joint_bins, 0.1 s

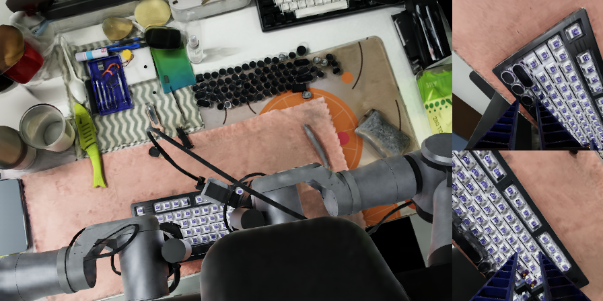R joints -48 -35 74 -126 -36 88 -51, 200 -26 43, 13 21 -97, 83 -56 -1, 34. L joints -34 54 -70 -141 40 91 -59, 134 140 47, 0 0 -100, 85 -52 0, 27. Camera 147 22 1113, 16 -3 -99, -18 -98 0

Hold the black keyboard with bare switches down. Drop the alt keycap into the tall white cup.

128 128 129 129 128 127 128 81 128 128 128 129 127 128 128 63
